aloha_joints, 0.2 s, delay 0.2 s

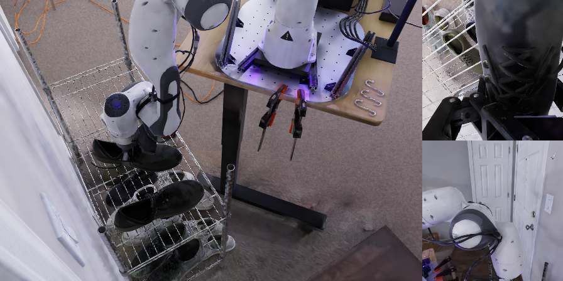R joints -35 74 -10 -98 -14 169 47, 364 -413 -241, -16 -16 -97, 93 31 -21, 73. Camera 947 127 863, -54 -22 -81, -38 93 0
[-0.611, 1.284, -0.175, -1.707, -0.242, 2.954, 0.823, 0.83]

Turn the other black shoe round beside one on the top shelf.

[-0.563, 1.275, -0.147, -1.735, -0.406, 3.025, 0.640, 0.38]
